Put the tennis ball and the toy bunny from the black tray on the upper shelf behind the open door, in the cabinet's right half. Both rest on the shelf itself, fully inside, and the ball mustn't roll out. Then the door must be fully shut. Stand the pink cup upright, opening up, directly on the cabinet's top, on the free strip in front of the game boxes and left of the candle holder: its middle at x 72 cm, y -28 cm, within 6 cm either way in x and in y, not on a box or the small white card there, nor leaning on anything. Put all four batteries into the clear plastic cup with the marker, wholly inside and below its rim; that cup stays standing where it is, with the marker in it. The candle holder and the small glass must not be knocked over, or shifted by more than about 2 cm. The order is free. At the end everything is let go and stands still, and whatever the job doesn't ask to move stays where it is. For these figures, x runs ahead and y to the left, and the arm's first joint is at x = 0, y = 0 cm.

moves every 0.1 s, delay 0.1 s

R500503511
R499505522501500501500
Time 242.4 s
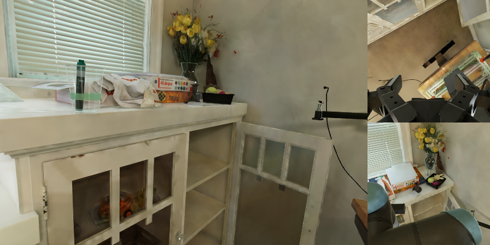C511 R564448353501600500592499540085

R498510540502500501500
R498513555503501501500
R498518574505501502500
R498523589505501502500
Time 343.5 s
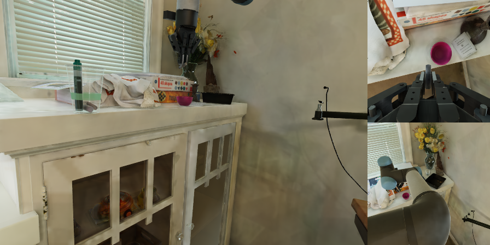C511 R496484437497599515577493564010

R430486408495474497490
R430488408495474496490
R430490408495474496490
R430490407495474496490
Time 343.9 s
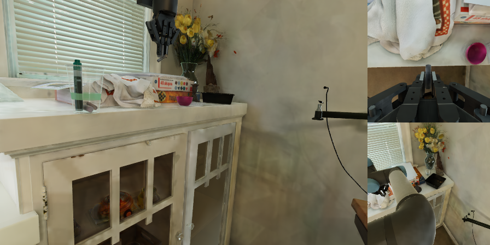C511 R477481413498600509559494581010

R431492408495475496490
R432493409495476497490
R436499416496481497490
R441504422497485498490
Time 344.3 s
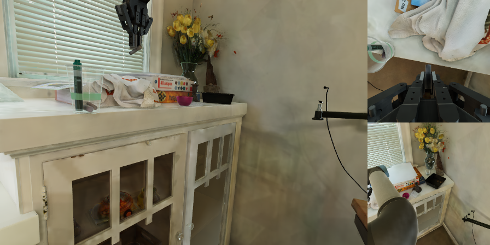C511 R460480391500600505541496591010

R450508434498490499490
R457511445498494500490
R468510458499497500490
R476508469
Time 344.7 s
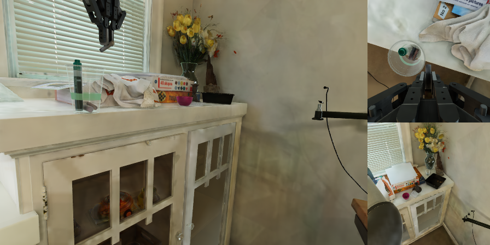C511 R449482377501600503534497594010

R484505479
R490502487
R494500492
R497498495
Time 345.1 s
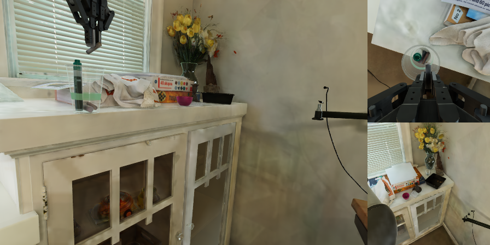C511 R445484372501600503533497594010

R498498497
R499498499
hold
hold
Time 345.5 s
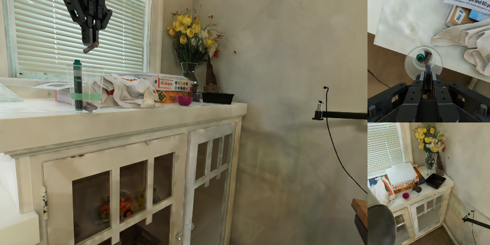C511 R445484371501600503533497594010

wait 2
R501507502502500499490
R500514503503500499490
R500523503503499499490
R500531502503499499490
R500535501
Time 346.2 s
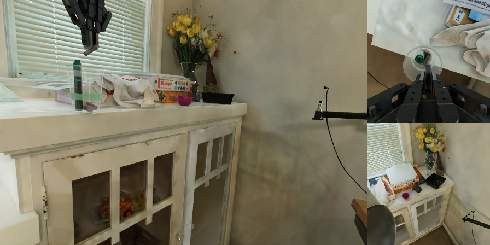C511 R445487372501600505533495594010

R500536500
R499534499
R498532498
R497530498
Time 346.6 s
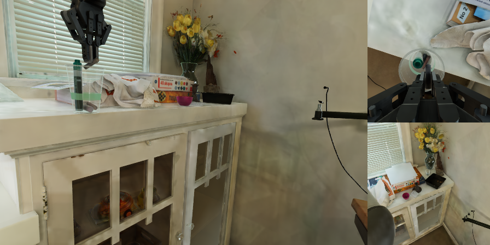C511 R444495372501600506533494594010

R496529498
R496525498
R497522498
R498516498
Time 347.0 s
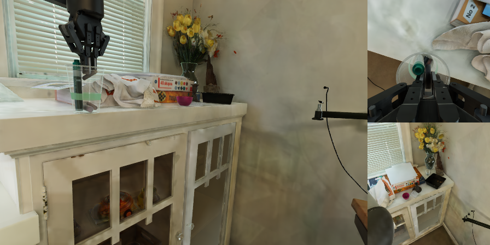C511 R443501372501600506533494594010

R499511499
R500508499500500499514
R500505499500500499508
R500504500501500500508
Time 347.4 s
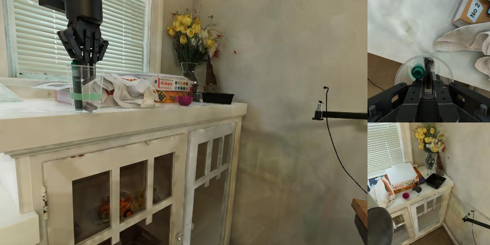C511 R443503371502600506533494594010

R500502500501500500508
R500501500501500500505
hold
hold
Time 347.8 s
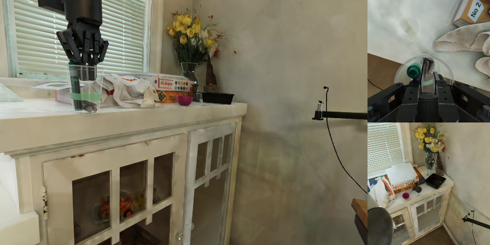C511 R443503371502600507533493594018

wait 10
R500492500
R500483500
R500465499
R499447499
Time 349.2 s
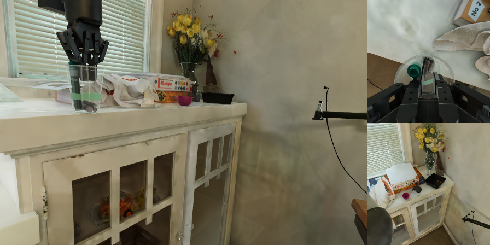C511 R443502371502600506532493594017

R502437504500500501534
R506432509500500501534
R520445526500500501534
R532458543500499501534
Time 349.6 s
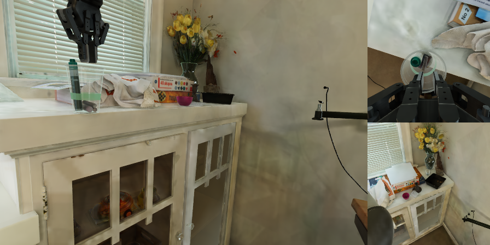C511 R444489372503600506532494594026

R546472560500499502526
R556483573500499502512
R563490581
R567494585500498502500
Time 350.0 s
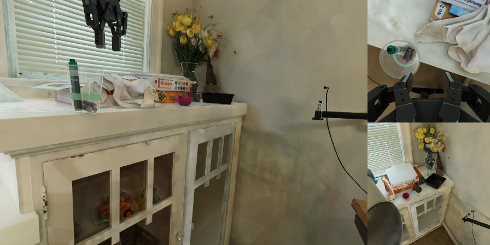C511 R455484387502600506532494595052

R568495587
R569496588
R569496588500498502500
R569497588
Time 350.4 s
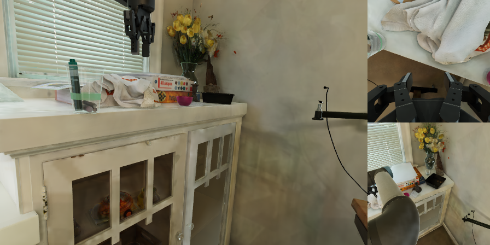C511 R471484407501600505531495595052

R570497588499498502500
R570497589
R570497589500498502500
R570497589
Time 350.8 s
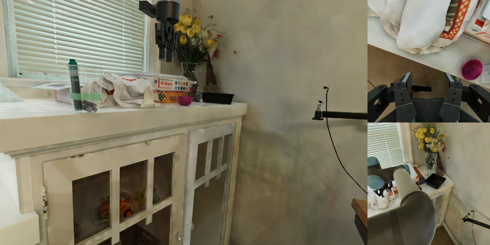C511 R488485428500600504529496596052

R570497589500498502500
R570497589
R570498589500498502500
R569500589
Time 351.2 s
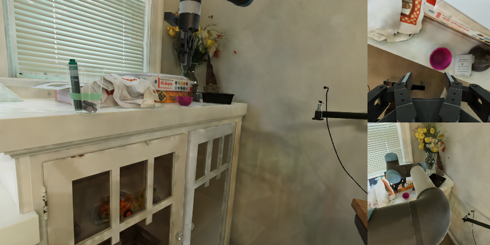C511 R505485449498600504528497596052

R568503590500498502500
R568506590499498501500
R567509590499498501500
R567512591499497501500
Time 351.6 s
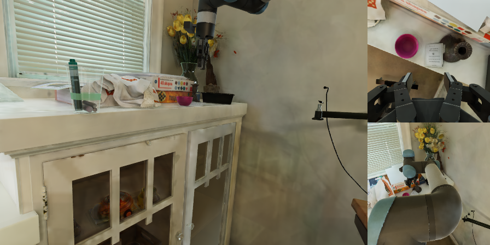C511 R521486470497600503526498596052

R566516591499497502500
R565519591499497502500
R564522591499497502500
R563523591
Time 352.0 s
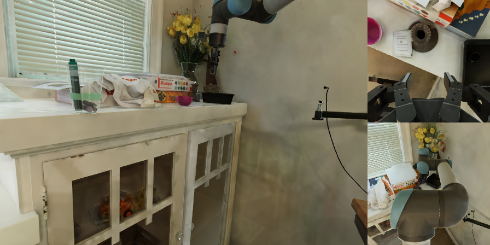C511 R536490492496600502524499597052

R562524590
R562524588499498501500
R556528579
R550533570499498501500
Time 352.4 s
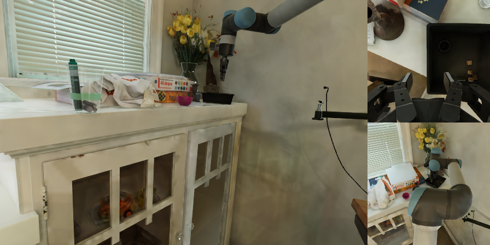C511 R549495511495600502523500597052

R538537553
R528541539
R519536526
R512530517
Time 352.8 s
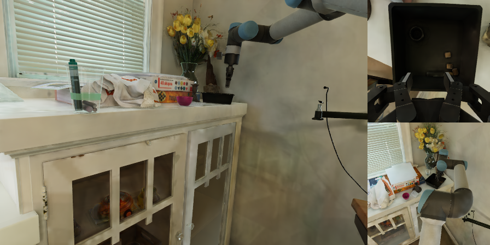C511 R559505525494600501521501598052

R507520510
R504512506
R503506504
R502503503
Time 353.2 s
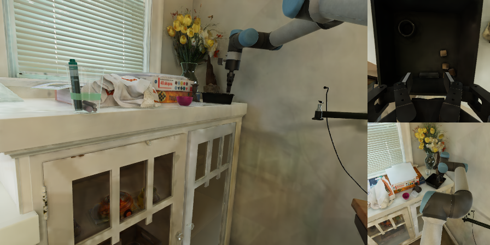C511 R561509527494600500521501598052

R502501502
R501501502
hold
hold
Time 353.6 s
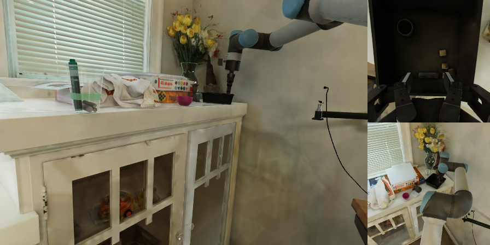C511 R561510528494600501521501598052

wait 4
R496505494500502500500
R492511489500504500500
R490521487500504500500
R488527487500505500500
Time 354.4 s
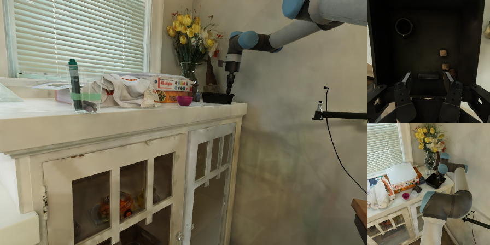C511 R561512527494600501522501597052

R490526490501503500500
R492522493
R495514496
R496506498
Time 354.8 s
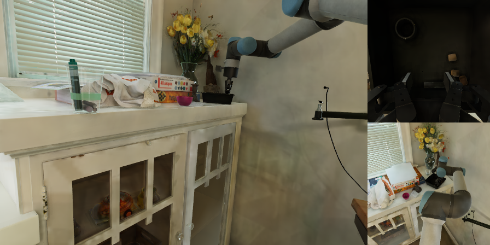C511 R559520525494600501525501597052

R497501499
R498499499
R498498499
R499498498
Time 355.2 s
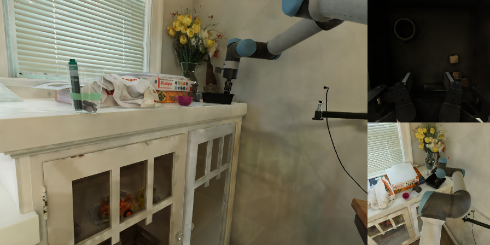C511 R558520525494600501525500597052

R499498498
R499498499
R499497500
R500497500
R500497500
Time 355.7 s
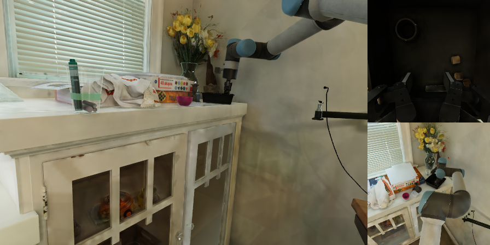C511 R558521524494600501525500597052

R500498501
R500498501
hold
hold
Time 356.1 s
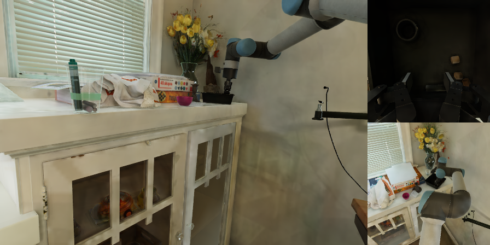C511 R558520524494600502525500597052

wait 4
R501502499
R502504503
R503505506
R505505507
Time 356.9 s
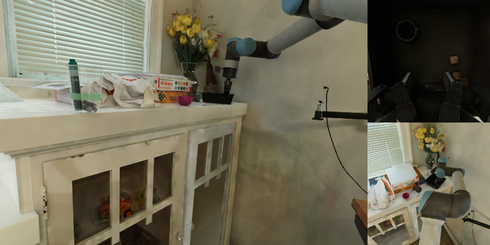C511 R558519525494600502525500597052

R507506507
R508505506
R509505506
R509505503
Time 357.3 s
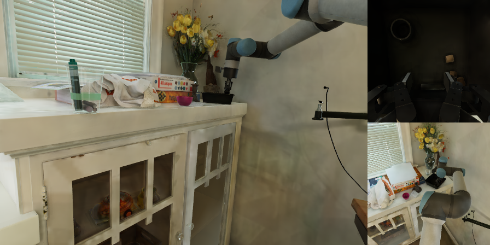C511 R559519527494600502525499597052

R509505502
R507505500
R505505500
R503505499
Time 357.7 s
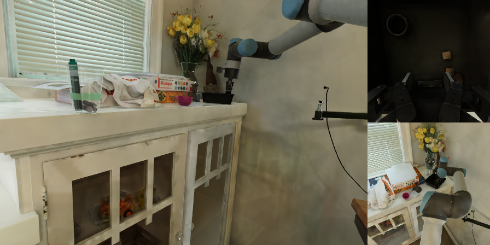C511 R561520527494600502525500597052

R502504500
R502503499
R502503499
R501503499
R501502499
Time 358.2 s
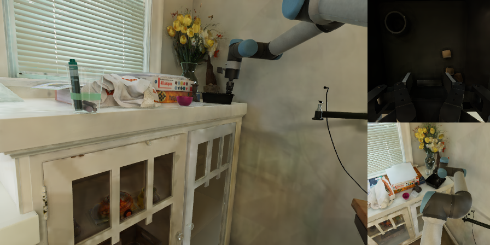C511 R561521527494600502525500597052

hold
hold
hold
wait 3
R499499501500500501460
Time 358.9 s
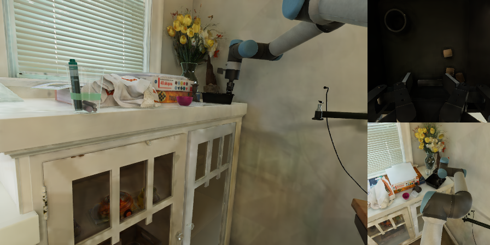C511 R562521527494600501525500597052

R499499501500500501460
R499499501500500500460
hold
R500500500500500500460
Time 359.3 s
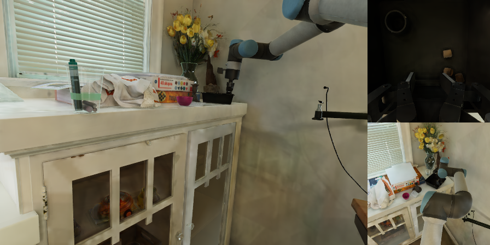C511 R561520527494600502525500597041

R500501499499500500460
R501503499499500500460
R501503498499500500460
R501505498499500500461
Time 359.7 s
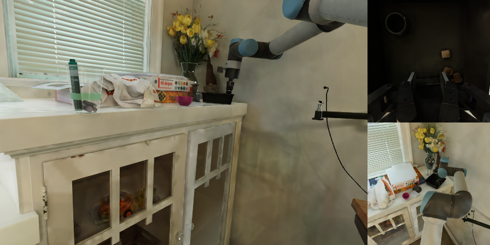C511 R561519527493600502525500597039

R501505498499500500461
R501505498499500499461
R501504499
R501504499
R500504499
R500504499
R500504499
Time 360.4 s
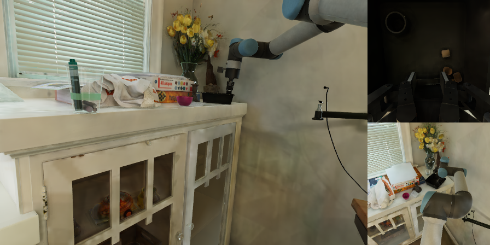C511 R561519527494600501525500597039

R500504499
R500504499
R500504498
R500504498
R500504498
R500504498
R500504498
R500504498
R500504498
R500504498
R500504498
R500504498
R500504498500500500514
R500504498500500500510
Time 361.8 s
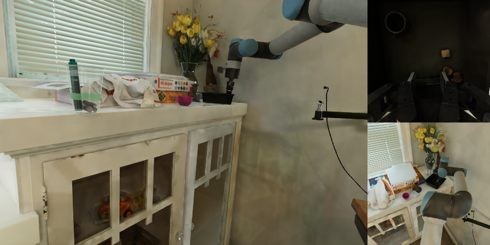C511 R562520527494600502525500597039

R500504498500500500510
R500504498499500500510
R500504498499500500510
R500503499
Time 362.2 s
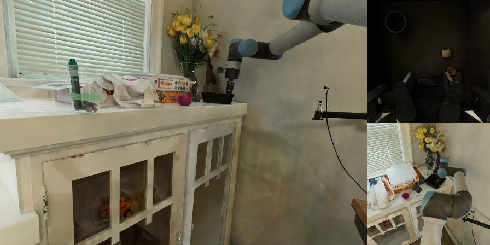C511 R562520527494600501525500597049

hold
hold
hold
hold
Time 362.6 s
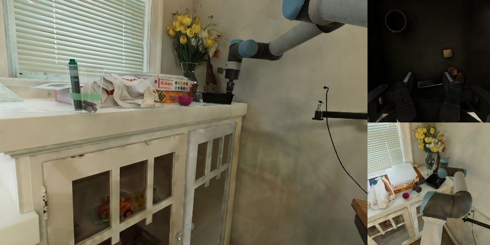C511 R562521527494600501525501597049

hold
hold
hold
hold
hold
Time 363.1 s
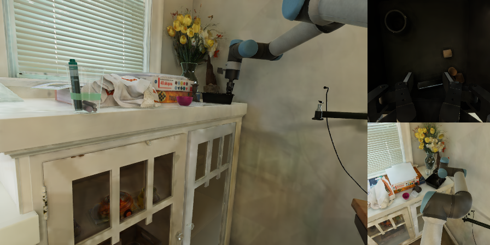C511 R561521527494600501525501597049

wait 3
R500501500
hold
hold
R500501500500500500460
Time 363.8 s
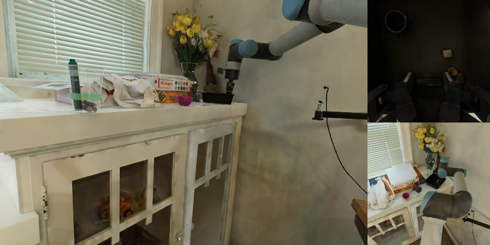C511 R561521527494600501525501597049

R500501500500500500460
R500501500500500500460
hold
R500500500500500500460
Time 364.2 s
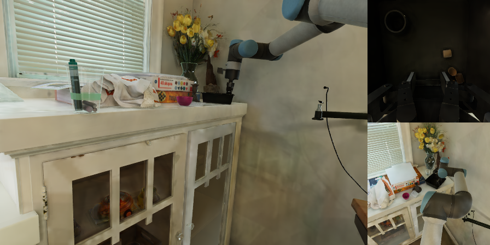C511 R561521527494600501525500597040

R500499499500500500460
R500499499500500500460
R500499499500500500460
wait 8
R499493498
R497487498
R489486495
R480484492
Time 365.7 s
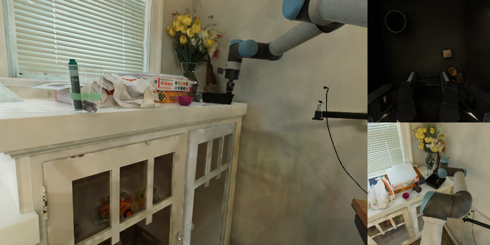C511 R561521527494600501525501597040

R478488492
R477493493
R483497495
R487500497
